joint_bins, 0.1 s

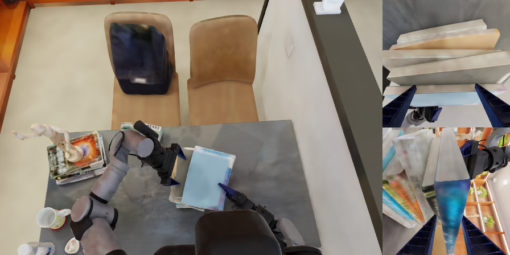R joints 17 -28 19 -101 39 -38 -130, 307 -72 149, 62 78 -1, 0 1 100, 43. L joints -52 42 -31 -83 87 90 -21, 380 82 161, -15 -48 -87, 96 -29 0, 103. Camera 80 57 1268, 41 -2 -91, -6 -100 0

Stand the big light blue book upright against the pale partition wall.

128 128 128 128 128 128 128 102 128 128 128 128 128 128 129 255
